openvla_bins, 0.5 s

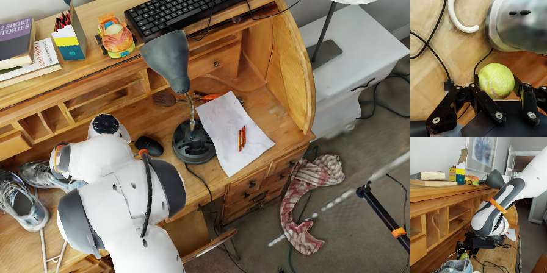R -373 86 1260, -32 35 88, -92 -32 -21, 61. Camera 1311, 0 -49 -87

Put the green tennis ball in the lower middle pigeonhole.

150 101 86 164 134 117 60
